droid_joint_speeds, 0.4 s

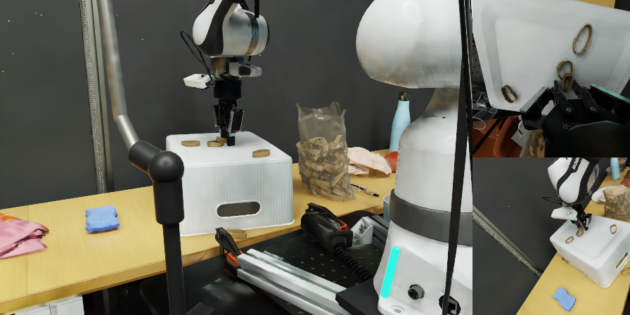R joints -12 21 10 -114 -6 136 97, 606 -22 168, 0 1 -100, 100 -9 0, 40. Camera -262 457 372, 84 -49 -25, -50 -86 0

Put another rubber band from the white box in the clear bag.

[0.02, 0.00, -0.02, 0.00, 0.01, 0.00, -0.01, 0.55]
